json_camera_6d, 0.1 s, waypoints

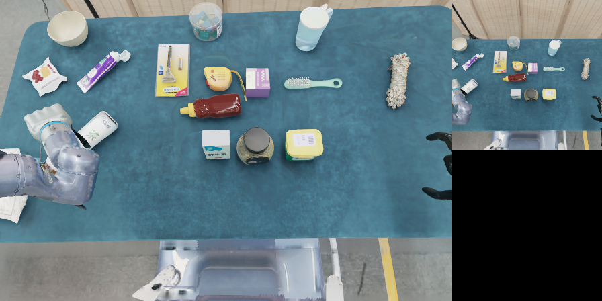R 401 29 550, -50 -10 86, -2 -99 -13, 92, tips -33 76 127, -43 155 129, -41 81 83, -51 85 62, -65 76 51. L -385 -39 704, 4 33 94, -71 -66 26, 92, tips -17 71 137, -11 153 144, 11 77 95, 23 85 78, 40 86 69. Camera 715, -4 -33 -94
{"right": {"position": [0.401, 0.029, 0.550], "rotation": [-0.864, 0.085, -0.497, -0.024, -0.992, -0.127], "gripper": 0.092, "thumb": [-0.033, 0.076, 0.127], "index": [-0.043, 0.155, 0.129], "middle": [-0.041, 0.081, 0.083], "ring": [-0.051, 0.085, 0.062], "little": [-0.065, 0.076, 0.051]}, "left": {"position": [-0.385, -0.039, 0.704], "rotation": [-0.705, 0.677, -0.210, -0.708, -0.657, 0.259], "gripper": 0.092, "thumb": [-0.017, 0.071, 0.137], "index": [-0.011, 0.153, 0.144], "middle": [0.011, 0.077, 0.095], "ring": [0.023, 0.085, 0.078], "little": [0.040, 0.086, 0.069]}}

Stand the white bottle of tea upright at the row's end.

{"right": {"position": [0.400, 0.027, 0.549], "rotation": [-0.861, 0.088, -0.500, -0.026, -0.991, -0.129], "gripper": 0.097, "thumb": [-0.033, 0.076, 0.127], "index": [-0.043, 0.155, 0.129], "middle": [-0.041, 0.081, 0.083], "ring": [-0.051, 0.085, 0.062], "little": [-0.065, 0.076, 0.051]}, "left": {"position": [-0.384, -0.033, 0.718], "rotation": [-0.704, 0.678, -0.209, -0.709, -0.658, 0.254], "gripper": 0.091, "thumb": [-0.017, 0.072, 0.136], "index": [-0.010, 0.151, 0.144], "middle": [0.011, 0.077, 0.095], "ring": [0.023, 0.085, 0.078], "little": [0.040, 0.086, 0.069]}}
